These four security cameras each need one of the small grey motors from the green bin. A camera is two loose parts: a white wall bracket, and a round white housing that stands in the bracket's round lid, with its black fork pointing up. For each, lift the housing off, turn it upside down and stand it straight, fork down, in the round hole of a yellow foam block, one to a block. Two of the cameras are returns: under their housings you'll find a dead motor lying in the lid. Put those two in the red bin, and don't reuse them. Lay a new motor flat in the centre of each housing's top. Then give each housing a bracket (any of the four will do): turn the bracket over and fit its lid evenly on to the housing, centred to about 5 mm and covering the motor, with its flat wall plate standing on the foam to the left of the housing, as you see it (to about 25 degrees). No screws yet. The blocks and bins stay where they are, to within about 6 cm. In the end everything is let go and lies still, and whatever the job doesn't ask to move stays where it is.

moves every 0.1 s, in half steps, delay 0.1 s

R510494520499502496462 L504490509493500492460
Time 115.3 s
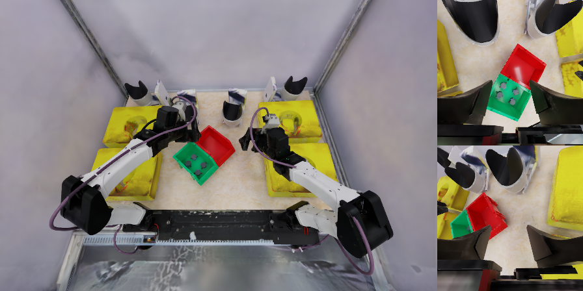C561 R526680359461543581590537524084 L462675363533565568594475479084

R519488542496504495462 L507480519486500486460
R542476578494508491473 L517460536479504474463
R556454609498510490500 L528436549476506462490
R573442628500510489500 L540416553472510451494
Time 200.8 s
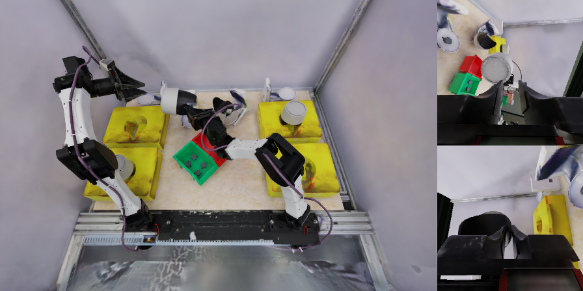C561 R460656384452495587487599499014 L426627381584524548525403504034

L546504514514492499500
L539484517518494502500
L535480518516494502500
L526488517511494500500
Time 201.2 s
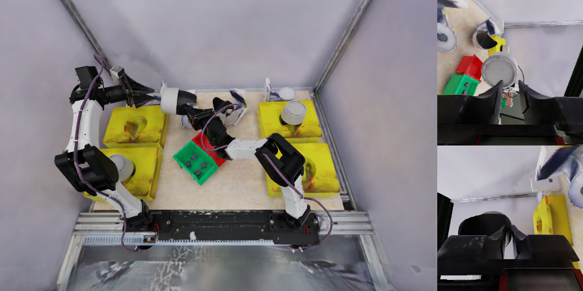C561 R460656384452495587487599499014 L433631381584522550524403503034

L525498514504494500500
L526496511
L521494509
L519494505
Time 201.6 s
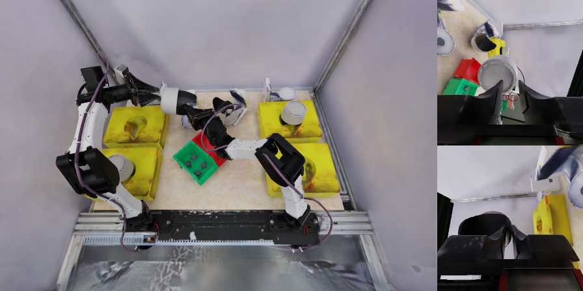C561 R460656384452495587487599499014 L437632382583522552524403502034

L517494504
L519494503
L519494503
L514494503
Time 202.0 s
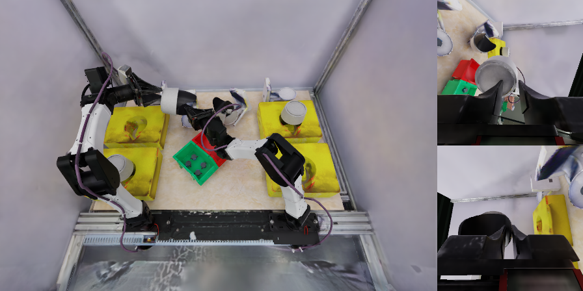C561 R460657384452495587487599499014 L440632382582522552524403502034

L510492503
L511492500503502497500
L510492498
L508492499
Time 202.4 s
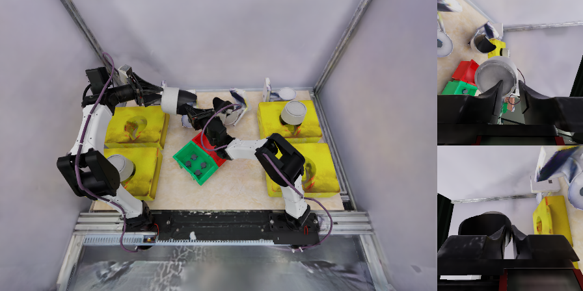C561 R461657384453495588487599499014 L440632383582522553525403501034

L509492496
L509492496
R497498497 L507494495
R497498497 L507494495
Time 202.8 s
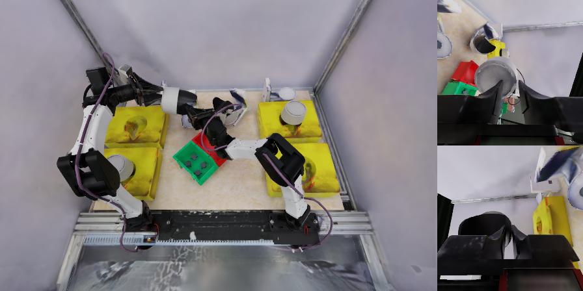C561 R461657384453495588487599499014 L440632383582521554524403501035

R497498497 L507494495
R497500497 L507496495
R497500497 L505498496
R497500497 L504498494
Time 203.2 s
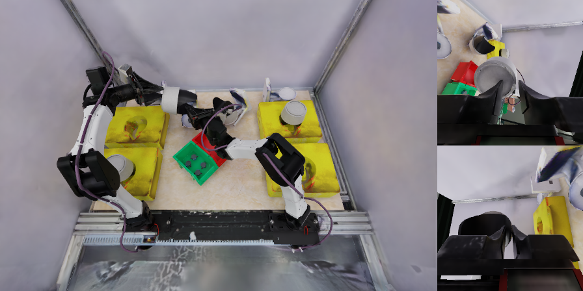C561 R461656385453494588486599499014 L440631383582520554524403500035

R497502497 L504500494
R497502497 L504500494
R497502497 L503500497
R497502497 L503500497
R497502497 L503500497
R497502497 L503500497
R497502497 L503500497
R497502497 L503500497
R497502497 L503500497
R497502497
R497502497
R497502497
R497502497
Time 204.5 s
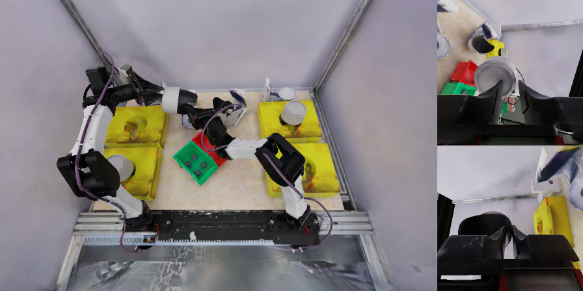C561 R461656385453494588486599499014 L441631383582520553524403500035

R497502497
R497500497 L500502500498500501466
R497500497 L500502500500500500466
L501500502501500502479
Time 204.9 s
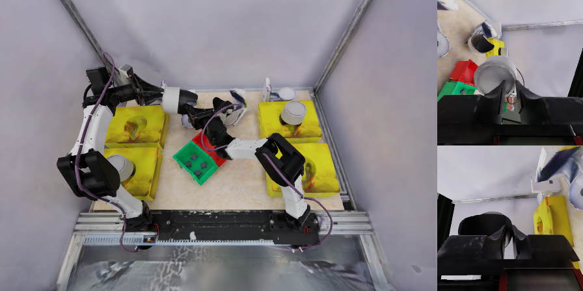C561 R461657384453495588487599499014 L441631382583520552523403501012

R499490498 L498502505
R499490498 L498502505
R499490498 L498502505
R499490498 L498502505
R499490498 L498502505
R499490498 L498502505
R499492498 L498502505
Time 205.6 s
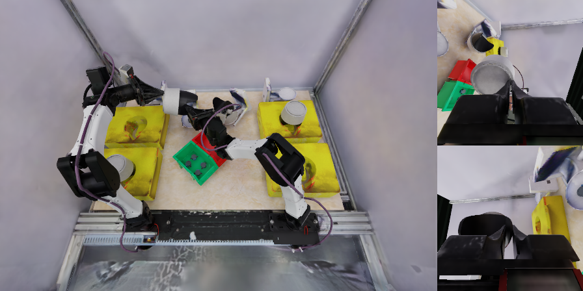C561 R461658384452496588488599498014 L441631382583520552523403501003

R499492498 L498502505
R499492498 L498502505
R499492498 L498502505
R499494498 L498504505
R499494498 L496504506
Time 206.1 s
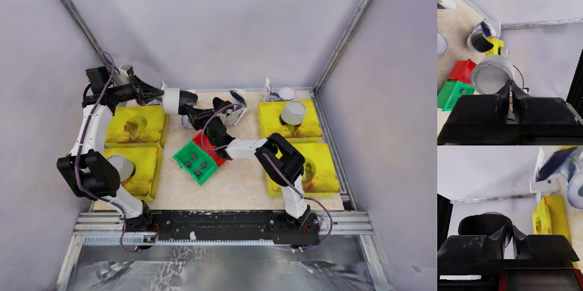C561 R461657384452495588487599498014 L441630382583520552523403500003

R499494498 L496504506
R499494498501500502528 L496504506
R499496498500500500528 L496506506
R500496500500500500526 L496506506
R515510516497508497500 L485502510502494499498
R522514523494510496500 L483500511502494499498
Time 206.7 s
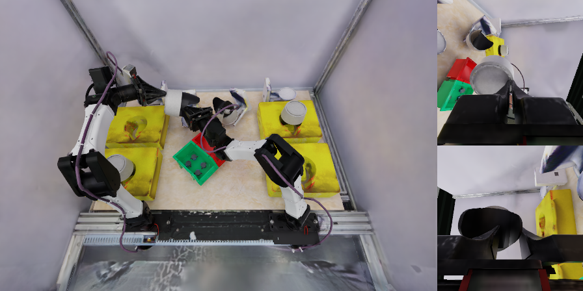C561 R458655381448491585485599501041 L443631381584521550524403501003

R522514522494510496500 L484498509502494499498
R518514519494510496500 L488498507
R516514517494508496500 L490498506
R515512516494508496500 L493500503
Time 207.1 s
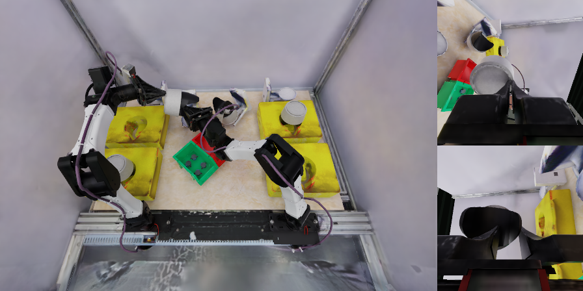C561 R458655381448492585485599500041 L443631382583521551524403500003

R530494499498506501500 L472498505
R544476480501504504500 L449496507
R548484468506498489500 L427500516497486514498
R548498464510494470500 L423496518498478529498
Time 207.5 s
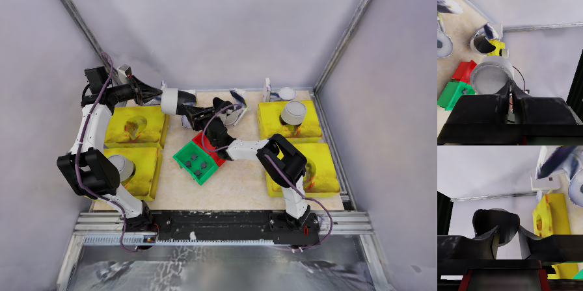C561 R462656382451495587488599499041 L437632384581521554524403503003

R517484474521484451500 L442488500509470555498
R485480478530474434500 L458480482514468572498
R459492473533464420500 L458484470517468586498
R447498469535456415500 L449478458519470596498
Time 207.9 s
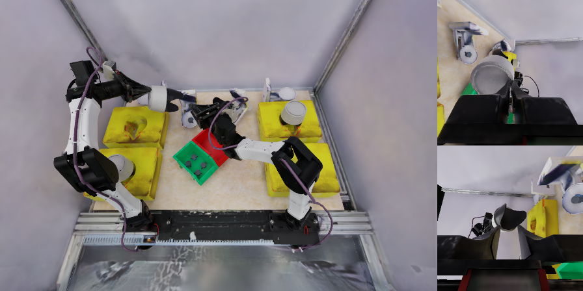C561 R466650380447496585506599508041 L426633388565537566544410507003

R455504462536454412472 L441474448520476604498
R464510458538452412472 L430476448520482608498
R474514452539450413480 L415504454508490611498
R480516450539448415500 L405526461495494612498
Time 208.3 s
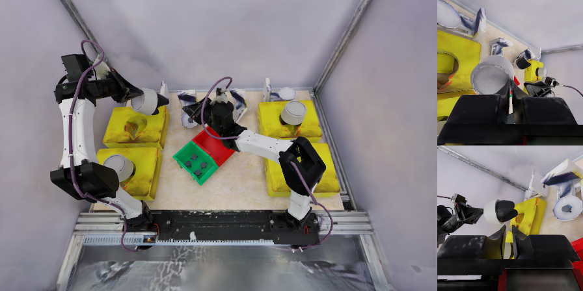C561 R460647377433507574540587529014 L418632383536555575577437509003

R487524445540444417500 L401558468479502605498
R490530444541442419500 L403580472466506600498
R492544441539438420500 L420592482464508577498
R492556436538434422500 L436600491467506558498
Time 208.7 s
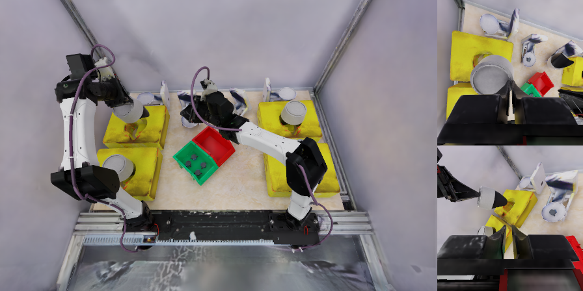C561 R458648372422522559558560554014 L405641379507572569597478513003

R492560432536430428500 L461568488481506540498
R490570426534428428500 L479536485494506528498
R492584430533426431500 L490498496506506519498
R489592429531422432500 L496474501513506516498
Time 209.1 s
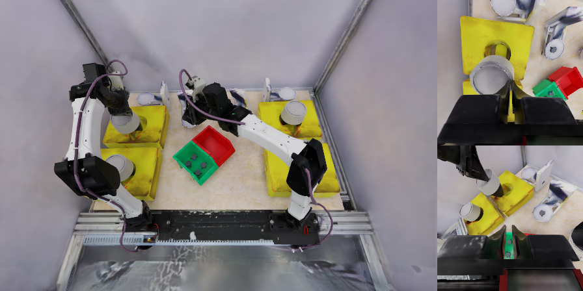C561 R460648366418537544555528579014 L400656377497582557599494513003

R488604427529418437500 L497462499514506514498
R491606428528418439500 L499462496512504513498
R491612428523416444500 L500466494509504512498
R489614429522414446500 L500468494509504512498
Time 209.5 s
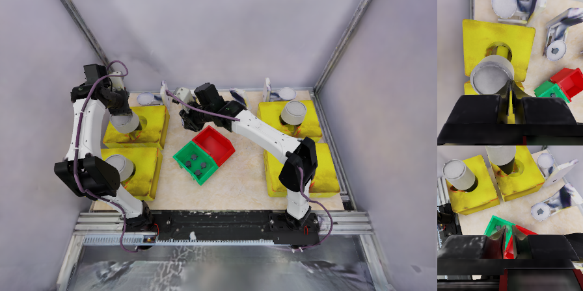C561 R459656359420555525530500595014 L399656378495581559599496513003

R485622431517412452500 L502470495508504510498
R487634430514412454500 L500476496507504506498
R487642430509414458500 L497490499
R486646432506418461500 L497502503
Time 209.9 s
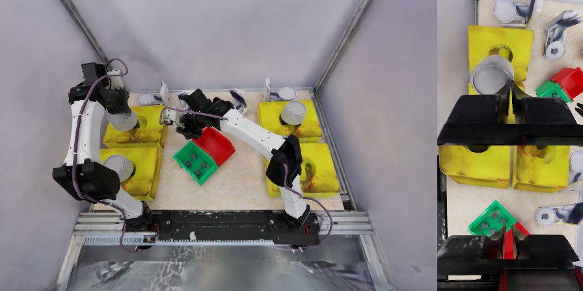C561 R458669353430571505492485599014 L400652377493578562599500511003

R488638438500428468500 L497508503
R488628442496438474500 L497506503
R492612452493456481500 L497506503
R491602456488470487500 L497506503
